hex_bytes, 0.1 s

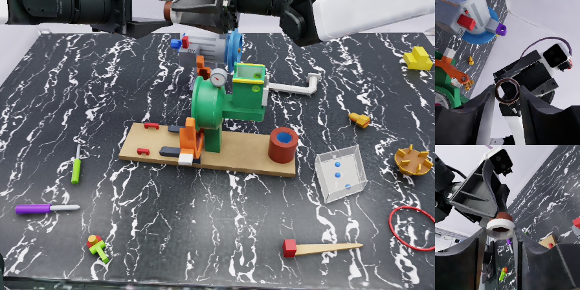R -60 249 530, -97 -1 24, 13 82 56, 35. L -99 253 531, 68 38 63, 11 -90 42, 31. Camera 483, -1 74 67, 100 2 0

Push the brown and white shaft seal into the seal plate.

8008008007FB80A7FEFFF8148097FA7F780A809FFF
